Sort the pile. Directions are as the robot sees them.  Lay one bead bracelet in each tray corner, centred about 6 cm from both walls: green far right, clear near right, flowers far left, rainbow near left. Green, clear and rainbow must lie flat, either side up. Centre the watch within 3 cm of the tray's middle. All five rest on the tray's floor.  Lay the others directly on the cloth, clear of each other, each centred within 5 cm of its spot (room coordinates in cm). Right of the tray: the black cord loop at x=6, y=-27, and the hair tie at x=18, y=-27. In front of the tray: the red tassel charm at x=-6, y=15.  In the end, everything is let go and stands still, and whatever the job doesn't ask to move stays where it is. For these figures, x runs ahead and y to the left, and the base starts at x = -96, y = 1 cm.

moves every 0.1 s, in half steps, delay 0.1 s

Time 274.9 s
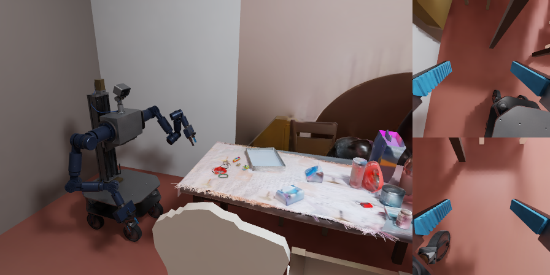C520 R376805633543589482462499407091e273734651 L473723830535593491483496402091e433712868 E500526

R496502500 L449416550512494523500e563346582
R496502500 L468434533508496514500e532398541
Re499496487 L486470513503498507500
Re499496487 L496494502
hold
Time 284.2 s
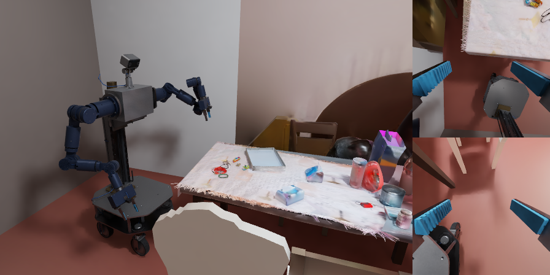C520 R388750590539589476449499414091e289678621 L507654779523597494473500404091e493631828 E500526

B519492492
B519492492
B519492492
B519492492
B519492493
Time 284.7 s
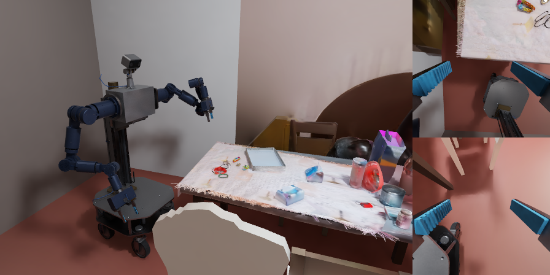C520 R389750585539589475447499415091e291678617 L511654771523597493471500404091e498631820 E500526

B520492493
B520493492
B520493492
B520492492
B519492492
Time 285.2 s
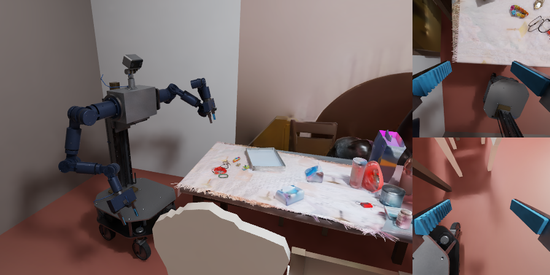C520 R390750579538589475446499416091e293678613 L516654764523597493470500405091e504631813 E500526

B519492492
B519492492
B519492492
B519492492
B520492493
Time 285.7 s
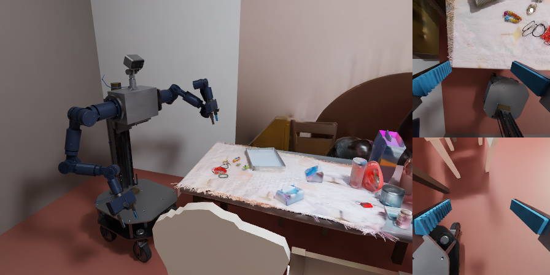C520 R391750573538589474444499417091e294678610 L520654756523597492468500405091e509631805 E500526

B520492493
B520492492
B520492492
B519492492
B519493492
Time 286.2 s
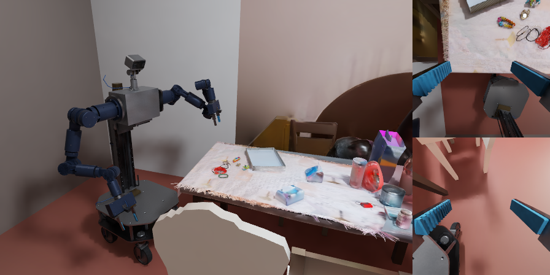C520 R392750567537589473443499418091e296678606 L524654747523597492466500406091e514631797 E500526

B519493492
B519493492
B519492492
B520492492
B520492493
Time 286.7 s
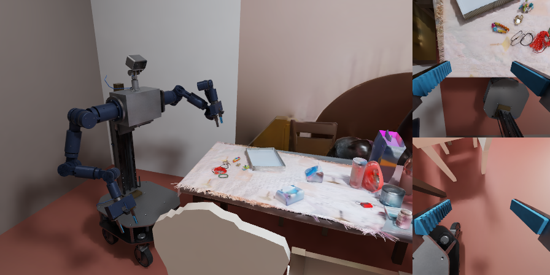C520 R393750562537589473441499419091e297678602 L528654739523597492464500407091e519631789 E500526

B520492493
B520492492
B519492492
B519492492
B519492492
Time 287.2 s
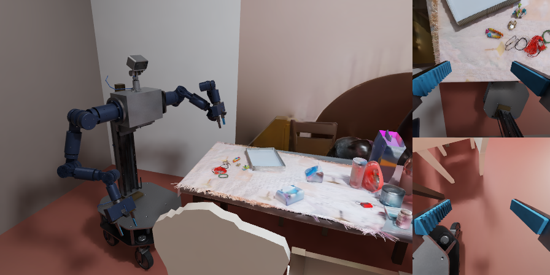C520 R393750556536589472440499420091e299678598 L532654731522597491463500407091e524631781 E500526

B519493493
B519493492
B520493492
B520492492
B520492492
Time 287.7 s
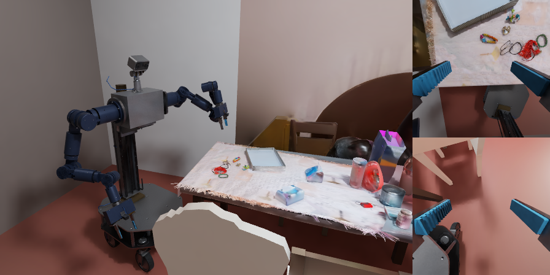C520 R394750551536589471438499421091e300678594 L536654723522597491461500408091e528631773 E500526

B520492492
B519492492
B519492492
B519492493
B519492492
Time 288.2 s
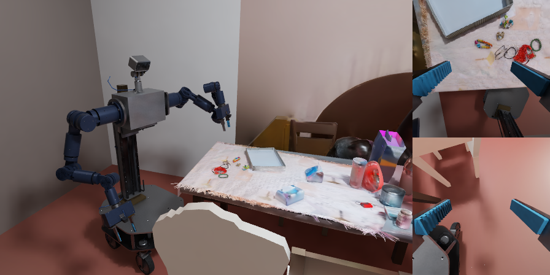C520 R394750545535589471437499422091e301678590 L539654715522597490459500409091e533631765 E500526

B520492492
B520493492
B520493492
B520493493
B519492493
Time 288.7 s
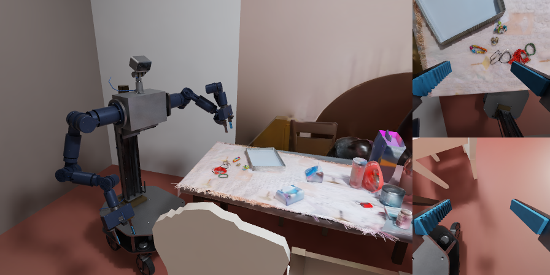C520 R395750539535589470436499424091e302678586 L543654706522597490458500409091e537631756 E500526

B519492492
B519492492
B520492492
B520492492
B520493492
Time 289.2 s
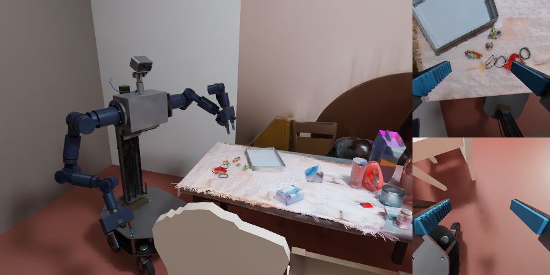C520 R395750533534589469434499425091e303678582 L546654698522597490456500410091e541631748 E500526

B520493492
B519493492
B519492492
B519492493
B520492492
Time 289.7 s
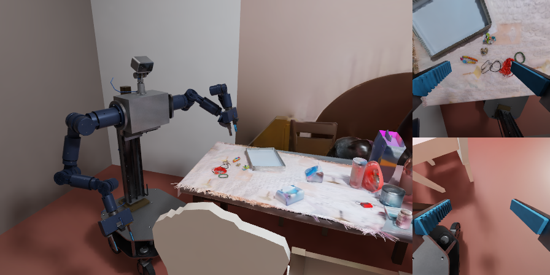C520 R395750528533589469433499426091e305678578 L549654689522597489455500411091e545631740 E500526

B520492492
B520492492
B520492492
B520493492
B519493493
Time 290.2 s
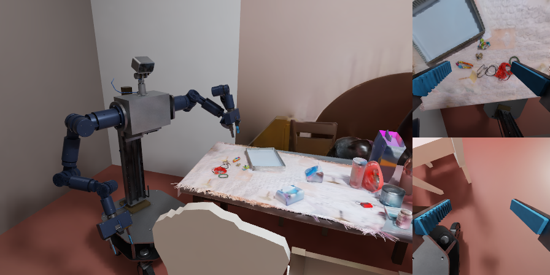C520 R395750522533589468432499427091e305678573 L552654681521597489453500412091e549631731 E500526

B519493493
B519493492
B519492492
B520492492
B515494494
